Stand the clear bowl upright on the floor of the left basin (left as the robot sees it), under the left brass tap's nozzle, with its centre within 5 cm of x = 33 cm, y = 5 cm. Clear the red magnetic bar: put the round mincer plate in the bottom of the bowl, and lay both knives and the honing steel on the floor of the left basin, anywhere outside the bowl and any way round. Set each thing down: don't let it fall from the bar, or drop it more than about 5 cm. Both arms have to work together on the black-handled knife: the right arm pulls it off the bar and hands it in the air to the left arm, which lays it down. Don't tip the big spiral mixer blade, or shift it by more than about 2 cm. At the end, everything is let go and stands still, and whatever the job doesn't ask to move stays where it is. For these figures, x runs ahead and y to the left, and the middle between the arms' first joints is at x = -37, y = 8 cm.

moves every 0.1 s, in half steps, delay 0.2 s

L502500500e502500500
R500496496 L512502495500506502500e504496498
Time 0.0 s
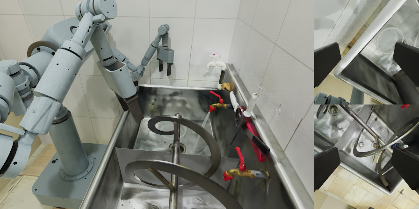C535 R486595370528596499552484416088e441565301 L520649567501600499559498419088e474644569

R500496496 L521502490500510502500e510492497
L531504485500514502500e512488495
L538504480498518502500e515484492
L546506477496522502500e519480492
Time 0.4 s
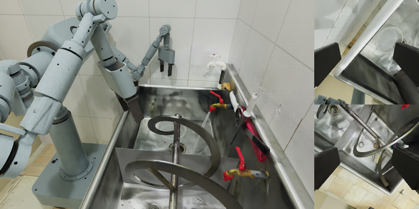C535 R486595370528596499552484416088e441565301 L524650565500600498554498416088e475642568

L552508475496526502500e523476490
L557510470498528504500e525472489
L561512466496530504500e529468489
L563514464494534505500e529464487
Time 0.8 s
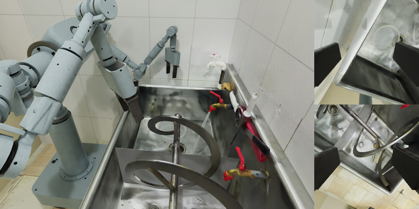C535 R486595370528596499552484416088e441565301 L535651560497600495538496407088e479638567

L566516459494536503500e531462485
L566520457494538503500e531458485
L564522457494538503500e531454485
L560524458492538505500e531450485
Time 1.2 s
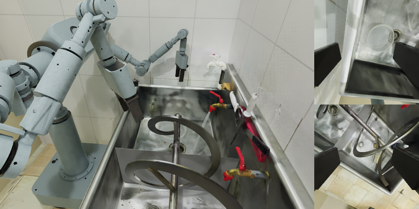C535 R486595370528596499552484416088e441565301 L549655551494599491511492401088e486630564

L556528456492540505500e531448485
L554528456492540501500e529446485
L546530457490540501500e526446483
L538532460490540503500e526442483
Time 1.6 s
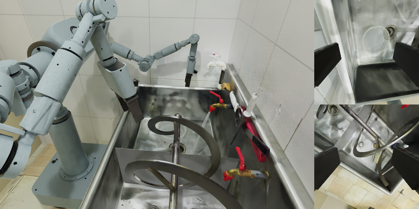C535 R486595370528596499552484416088e441565301 L562661541489599486481485403088e492619561

L534532462490540501500e524438483
L529534465490538499500e522440484
L519534468490538499500e519440484
L510536475492536499500e519438484
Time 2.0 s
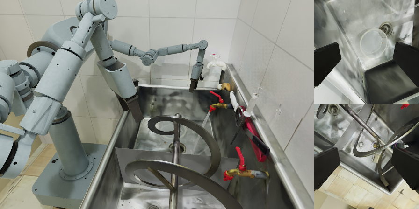C535 R486595370528596499552484416088e441565301 L570669532485597482453477415088e497607558

L504532480492534499500e515438484
L498534484492534499500e514434482
L489532489492532499500e511436485
L485528495494530499500e509444487
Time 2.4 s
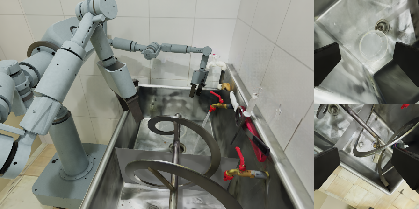C535 R486595370528596499552484416088e441565301 L572677526481596478432471433088e500594555

L482530500496528496500e507444489
L474526497494528497500e507436487
L473522507496526496500e503446492
L467522513496524498500e501456494
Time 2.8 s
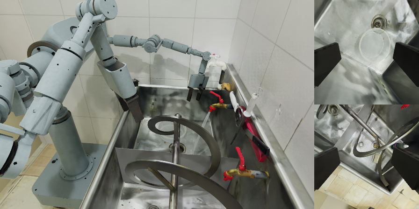C535 R486595370528596499552484416088e441565301 L568683525479595478418471451088e502582552

L463518514496522498500e499458492
L465516516498520498500e499458490
L468514519500518498500e497462494
L470512517500516498500e497464492
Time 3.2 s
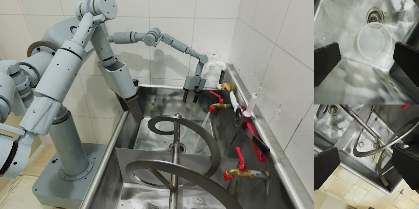C535 R486595370528596499552484416088e441565301 L562688527478595478410471466088e502572550

L472508517500512498500e497468492
L474506519500510498500e497472494
L478504516500510500500e498478496
L485504512502508500500e498486496
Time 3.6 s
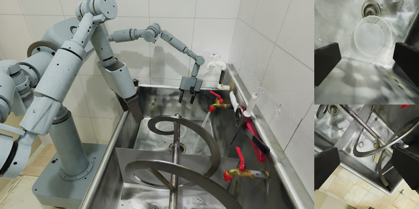C535 R486595370528596499552484416088e441565301 L556690530478595479407473475088e502566549

L491504509e498490496
L493500507e500494498
L497500506
L498500504
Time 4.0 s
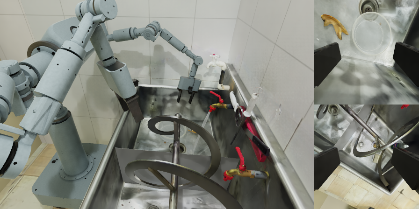C535 R486595370528596499552484416088e441565301 L554690531477595480406473478088e501564548

L496502504
L497502506
hold
hold
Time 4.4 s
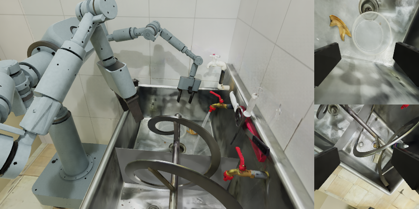C535 R486595370528596499552484416088e441565301 L554690531477595480406473478088e501564548

hold
R517502508504508500460 L502514500500500496460
R532502517508518497460 L504528500499500492460
R562502534516534494460 L508556497501498488474
R587504548521546494478 L512580497502496484492
R598506553523550494492 L510590497502498482500e504534504
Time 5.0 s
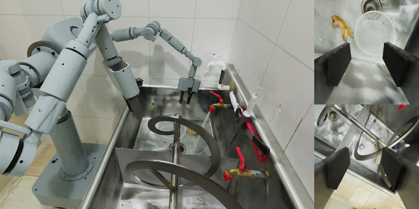C535 R494595374531595501538489408039e445566304 L557696531484597480405480478049e501566547

R602506554523554492500 L510592495500498482500e505542508
R602508556523554492500 L505590485499496488500
R602508554525554493500e549508551 L503590492501498492500
R602510556525554493500e550508555 L497580492
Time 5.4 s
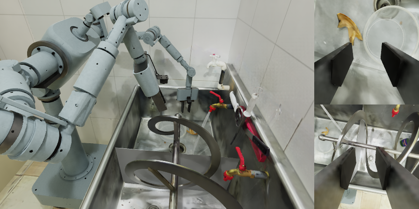C535 R516596385538592504497506400032e457568314 L558716530497598481403492475046e501575547

R602512554525554493500 L495564490
R600516556525552493500 L495544494e499538512
R600518554523552494500 L498524496e501518514
R602522552524554496500 L498510496
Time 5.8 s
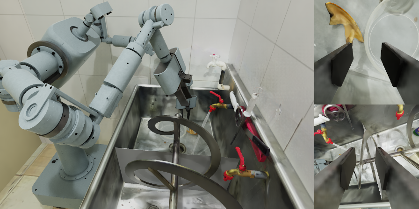C535 R539598397545589505457527414032e467571327 L558730528498598481403494476046e500587547

R600524556526554495500 L498504500
R602526554526554495500
R600526554526552495500
R600528554528552495500
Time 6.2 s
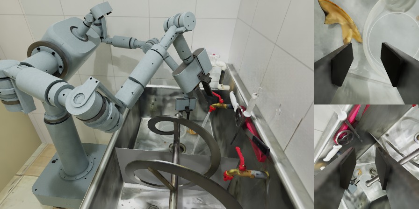C535 R562603407551586501428543446032e476574344 L558731527498598481403494476046e500589548

R602530554528554495500 Le505492512
R598532553526552495500 Le505492514
R593534549524550498500
R572542533516532498500
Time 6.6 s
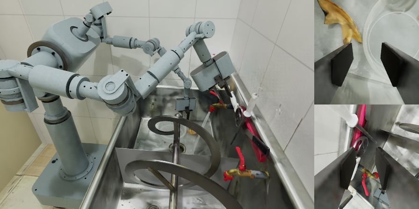C535 R585610418554584497416554490032e482576364 L558731527499598481403494476046e501589549

R552548517508516499500
R531536509504506500500
R514526501
R506512499
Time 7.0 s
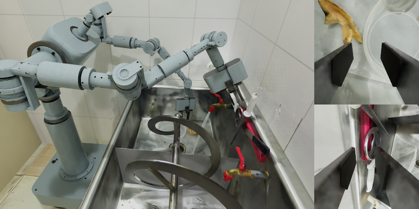C535 R597619422554584495417554509032e484575379 L559731527499598481403494476046e501589550

Le503492510
Le503494510
hold
hold
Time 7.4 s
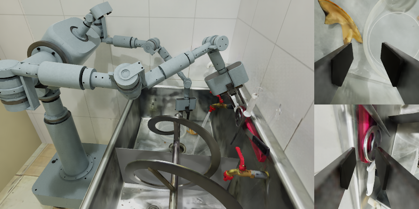C535 R598619423555584495417555508032e484576380 L559731527499598481403494475046e501589551

hold
hold
hold
hold
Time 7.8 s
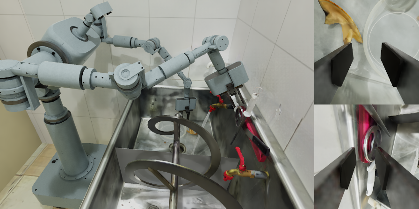C535 R598619423555584495417555508032e484576380 L559731527499598481403494476046e501589551

hold
R504506500 L498512504500490500500
R508512499 L499524506500480500500
R514524497 L498540502500482500500
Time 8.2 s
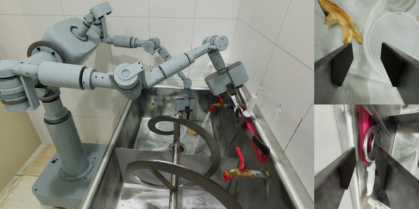C535 R598620422555584495417555508032e484576381 L559731527500598481404494472046e501591551

R520534496 L498554500500486502500
R516534498498502502500 L496550496500494502500
R514528501 L495544494
R508516501 L498528496
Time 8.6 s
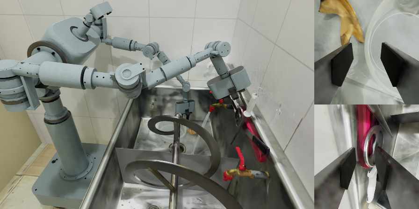C535 R602626422554584494417554509032e484576383 L559741528501598481408493462046e499598551

R504510500 L498516498
R502506500 L498508500
L500502500
hold
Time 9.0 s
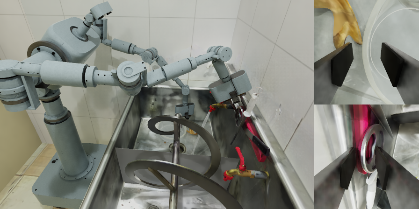C535 R603629422554584494416554509032e484576386 L558745527501598481408493462046e497605552

hold
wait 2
R500500500500500500469 L500500500500500500460
R500500500500500500469 L498500500500500500460
R500500500500500500485 L500500500500500500472
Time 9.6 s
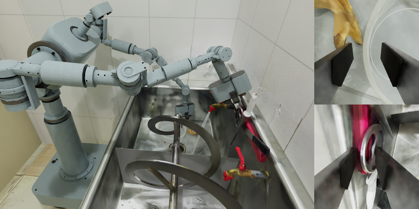C535 R603629422554584494416554509016e484576386 L558745527501598481408493462028e497605552

R502500500500500500486 L502500500500500500488
R500500500500500500486 L498502500500500500488
L500500500500500500489
hold
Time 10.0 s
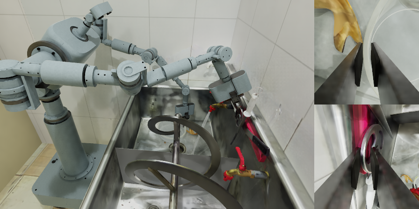C535 R603629422553584494416554509016e484576386 L558745527501598481408493462012e497605552

hold
R496504500
R490508501
R478514504 L500484500500500502490
R466522505 L500466500498500504490
R462524506500498500489 L498432498497500510490
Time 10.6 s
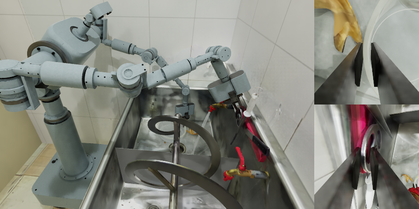C535 R601629422555584494417555510013e484579383 L558744527500598481408493462012e498602552

R460528504500500500492 L492404497495500515490
R446486505500498500494 L481392492495500511490e525380512
R434446507500498500494 L469386487497502506490e519364506
R430428519500488498494 L452392485499504506490
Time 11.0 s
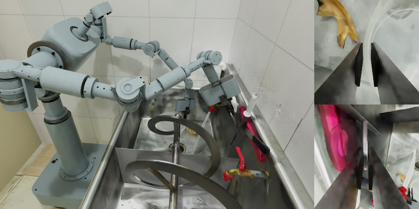C535 R590634424553585494415553508007e483585374 L555727526491597478409484463012e501586552

R425426532502476500494 L450392483500504502490
R420430542502464502494 L454392484500498502490
R417432555502454502494 L460388486500492504490
R414438563504450500494 L471386491500482502490
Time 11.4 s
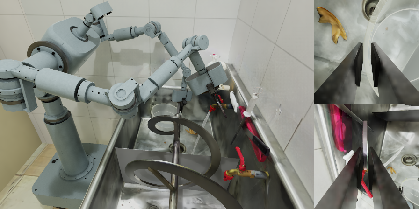C535 R573618431552585504415552494007e482584364 L544704523488597478409480464012e501559551

R412442567504450500494 L478384496500476502490e467386509
R411454571504450498494 L488380501502468502490e461390516
R411460577504450496494 L494380501500460504490
R412474583503450494494 L500378500500454502490
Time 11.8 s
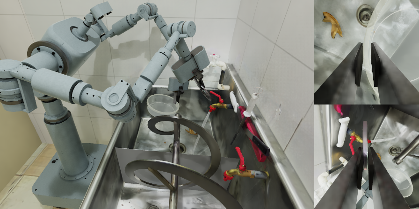C535 R554606446547585526424553464007e481583359 L538680522489597477418478447012e494535550

R412482589505450489494 L506378497502450500490
R427508596505456489494 L511382487502448498490
R443532598505460491494 L518388478502444496490e429422473
R484564586504476496494 L523402470503446494490e432438465
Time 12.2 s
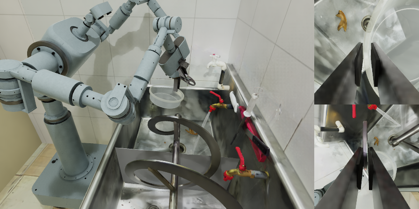C535 R536602465539580545445560441007e481587361 L539655520497596474445477420012e482515547

R524590576502492500494 L524410461505450491490
R530582555 L520434464505460493490
R524568540 L519452468503470494490e460480466
R515540527 L512468479504480496490e480484496
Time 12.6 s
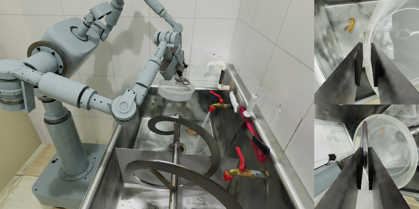C535 R537618481535579550453561436007e481595368 L543636513511597479478481404012e469504539

R505520514 L507480487502488498490
R505508508 L503490494
R502504504
Le509494525
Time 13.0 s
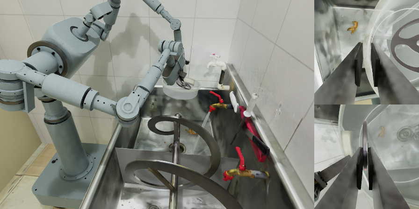C535 R539624485535579550453561436007e480599372 L544632511514597481489483402012e465502536

Le509494525
hold
hold
hold
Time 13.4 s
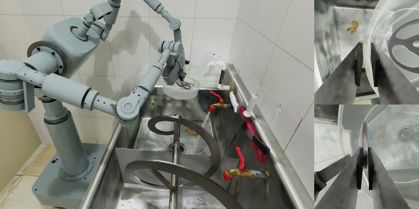C535 R539624485535579551453561436007e480599372 L544632511514597481490483402012e465502537

hold
hold
hold
hold
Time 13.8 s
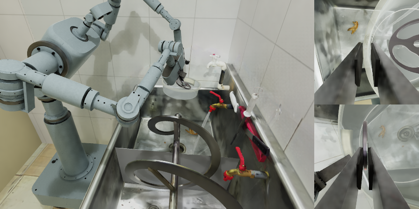C535 R539624485535579551453561436007e480599372 L544632511514597482489483402012e465502537

hold
R500500500500500500540
R500502500500500500540
R500500500500500500540
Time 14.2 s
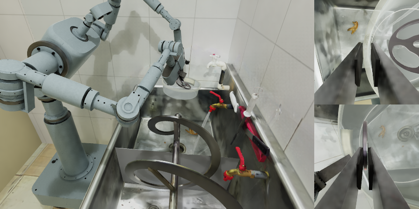C535 R539624485535579551454561436021e480599372 L544632511514597482489483402012e465502537

R500500500500500500530
R500500500500500500515
hold
hold
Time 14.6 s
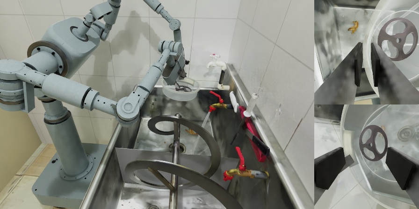C535 R539624485535579551454562436072e480599372 L544633511514597482489484402012e465502537

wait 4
R493486491
R486470481
R483446453500502498500 L513510511502498500490e519504526
R481428428500504496500 L524520520504496502490e533514531
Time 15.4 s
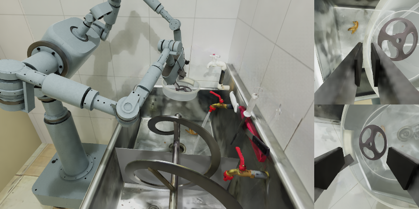C535 R538621483535579551454561436072e480597369 L544633511514597482489484402012e466502538

R498438404503506494500 L542542534509490505490
R513452386505508491500 L561560552513484507490
R520462377503512490500 L561586546513480507490
R524466377503512490500 L558602532513480505490e572592495
